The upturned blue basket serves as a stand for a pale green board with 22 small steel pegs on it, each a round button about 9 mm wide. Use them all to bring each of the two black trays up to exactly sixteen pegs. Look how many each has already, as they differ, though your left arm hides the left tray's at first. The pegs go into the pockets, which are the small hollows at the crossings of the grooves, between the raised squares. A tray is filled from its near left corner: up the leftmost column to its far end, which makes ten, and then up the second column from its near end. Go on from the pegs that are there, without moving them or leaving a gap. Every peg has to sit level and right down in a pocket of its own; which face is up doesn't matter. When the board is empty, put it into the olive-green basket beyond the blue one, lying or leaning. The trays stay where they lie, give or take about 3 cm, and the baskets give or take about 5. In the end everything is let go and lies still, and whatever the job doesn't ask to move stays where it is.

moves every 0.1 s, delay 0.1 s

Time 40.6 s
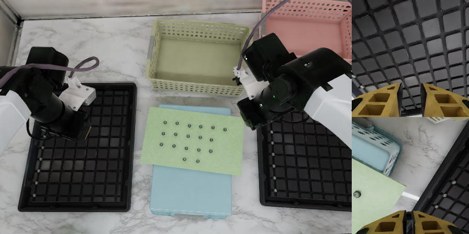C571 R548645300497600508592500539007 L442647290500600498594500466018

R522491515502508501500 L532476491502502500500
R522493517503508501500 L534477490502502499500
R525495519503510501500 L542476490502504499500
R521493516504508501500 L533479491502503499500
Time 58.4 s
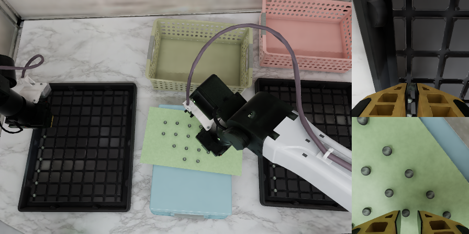C571 R521649288487598516573499568018 L406667301500600500600500499007

R502510496 L498506499
R503511495 L497506498
R503510494 L497506499
R504510493497500499500 L497506499
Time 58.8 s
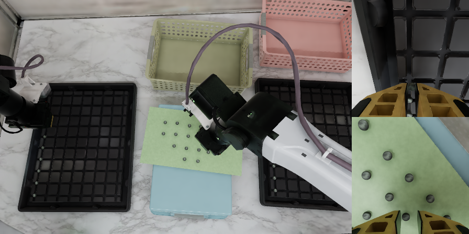C571 R520650289486598516573499568018 L406667301500600500600500500007

R503509494497500499500 L498506499
R504509494497500499500 L499506499
R503508493497500499500 L499506499
R503507494 L499506499
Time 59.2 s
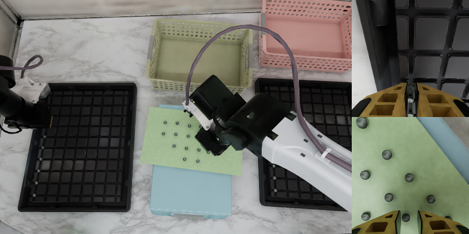C571 R521651288487598516573499568018 L405667301500600499600500499007

R502504496 L499505500
R501502498 L500503501
L500502501
L500502500
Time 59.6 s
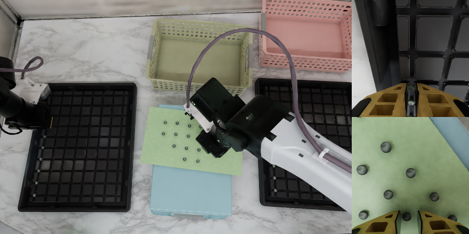C571 R521652287487598514573500568018 L405668301500600500600500499007

L501502499
L501502499
hold
hold
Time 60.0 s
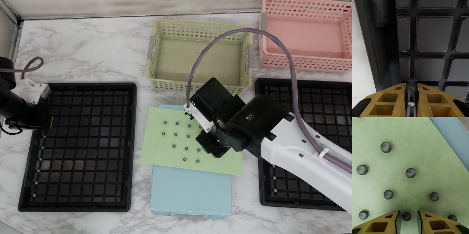C571 R521652287487598514573500568018 L405668301500600500600500499007

hold
R500500499500501500495 L500501500500499499514
R500500499500500500495 L500501500500499499511
R500500499500501500493 L500501500500499499506
R501500499500501499494
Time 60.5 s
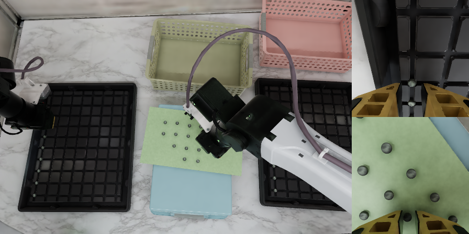C571 R521652287487598514573500568011 L405668301500600500600500499018

R501500499500501499495
R501500499500500499495
R501500499500500499495
R501500499500500499495
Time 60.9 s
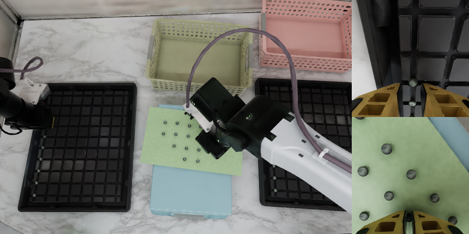C571 R521652287486598515573500568007 L405668301500600500600500500018

R501500499500500499506
hold
hold
hold
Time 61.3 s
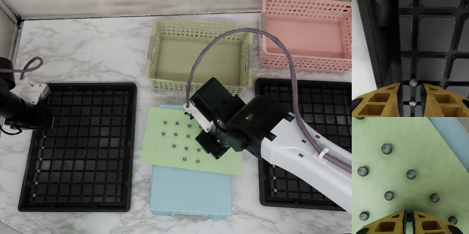C571 R521652287486598515573500568007 L405668301500600500600500500018

R501496499 L504489499500503500500
R501491499 L506477498500505500500
R502484502500502500500 L516467495501508500500
R504477503500504500500 L524456493501510500500
R506470506500505501500 L532449492503512500500
R511469514502508502500 L539450490503512499500
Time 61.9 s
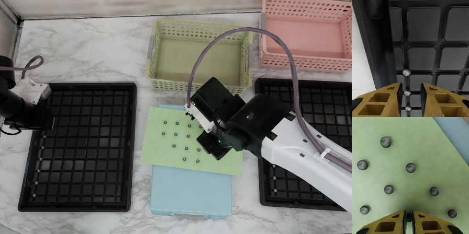C571 R522650286488599513574500567007 L409662300500600500600500494018

R518471519502510502500 L541456488502512499500
R524474522502511502500 L543462485501511499500
R527475525503511502500 L545467483501510498500
R526477525504511502500 L546469481501509498500
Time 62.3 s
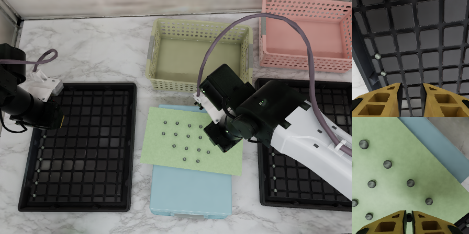C571 R528646291490599512581501559007 L421653298499600503598501481018

R525478525504510502500 L546472479501508498500
R526479526504510502500 L547477477499508498500
R526480527505510502500 L547481476498508498500
R526483527505510502500 L546482476498507498500
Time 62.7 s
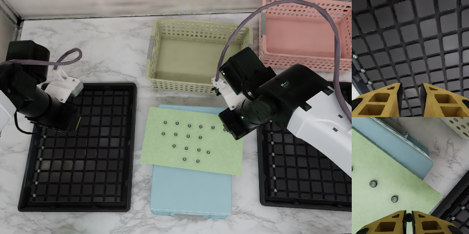C571 R536644297492599513587501550007 L435647296500600506596502471018

R526486526504510502500 L546483475499506498500
R526487527504510502500 L546483475500506498500
R526488528504510501500 L545484475500506498500
R526492528504510501500 L544485475500506498500
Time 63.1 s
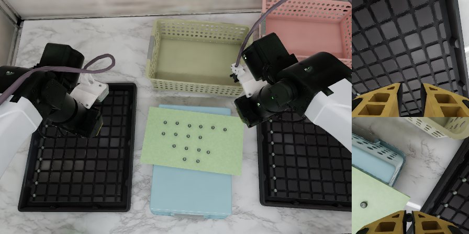C571 R545643303492599515592501540007 L450644292501600506592501461018

R526496528503510501500 L543487476499506498500
R526497528503510501500 L543487476500506498500
R525499529504510501500 L543486478500506498500
R524500530504510501500 L544486479501506498500
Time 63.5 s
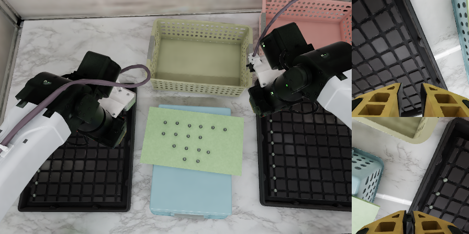C571 R553646308495599514595501530007 L464644287502600506588501453018

R523501530505510501500 L544485482501506498500
R521505532506510501500 L544486484502506498500
R520509532507511501500 L544489486501506498500
R518512532507511501500 L544495486500506499500
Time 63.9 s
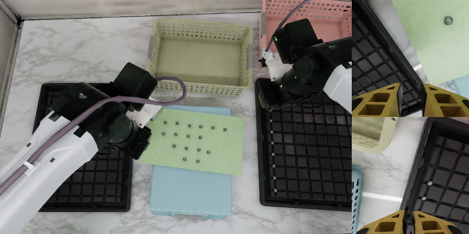C571 R560650312496599513598501521007 L479641282505600508583500444018

R517517528506511500500 L544500486500506500500
R516523524505511500500 L544502487500506500500
R515524520505511499500 L541502489501506499500
R512518518505509499500 L531499494502503499500
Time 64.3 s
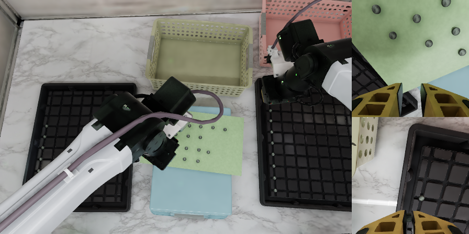C571 R563657316497599514599501512007 L492643278505600506578500437018

R511514518506509499500 L526501496502503498500
R510511518506509499500 L523502498503503498500
R511511516505509499500 L523504498503504498500
R511511514505508499500 L523504499503504497500
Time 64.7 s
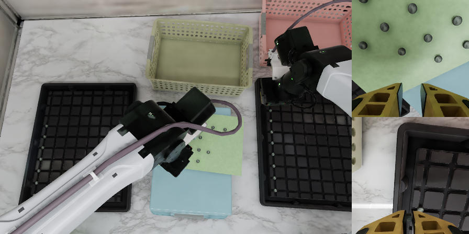C571 R564662318498599515600501505007 L497645275505600505575500434018

R511509513504507499500 L521503500503504497500
R511507513504506498500 L518502501503503497500
R510505514505506498500 L516503500503503498500
R510505513504505498500 L514505499502503498500
